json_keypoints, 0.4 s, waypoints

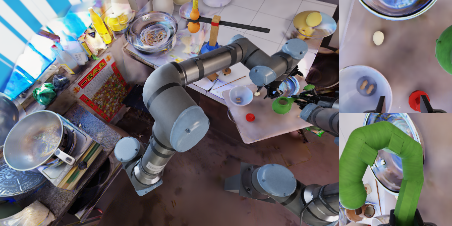R 431 -446 130, 49 62 -61, -56 -31 -77, 24. L 408 -276 176, 1 -1 -100, -71 -71 0, 45. Camera -108 3 973, 38 19 -91, 21 -97 -11
{"right": {"points": [372.0, -520.0, 203.5, 443.5, -438.7, 147.2, 418.8, -452.4, 113.4]}, "left": {"points": [406.5, -273.8, 295.9, 385.2, -298.5, 176.0, 430.9, -252.6, 175.9]}}

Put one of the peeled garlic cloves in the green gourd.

{"right": {"points": [372.0, -520.0, 203.4, 436.9, -442.4, 138.0, 425.6, -448.6, 122.5]}, "left": {"points": [492.2, -290.3, 183.2, 471.3, -315.1, 63.3, 516.4, -269.1, 63.2]}}
